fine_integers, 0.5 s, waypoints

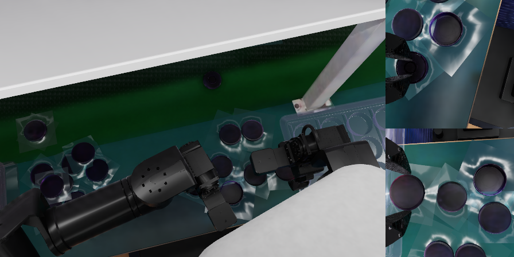R 253 -208 48, 0 0 -100, 100 -1 0, 63. L 275 29 27, 0 0 -100, -25 97 0, 24. Camera 158 66 888, 29 -7 -95, -23 -97 0
25271,-20790,4783,-22277,-22108,62,6262,27503,2894,2727,-4026,31136,2,2394

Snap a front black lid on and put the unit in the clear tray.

25275,-20794,4785,-22282,-22111,67,4880,27354,2883,2414,-4025,31137,-12,4352
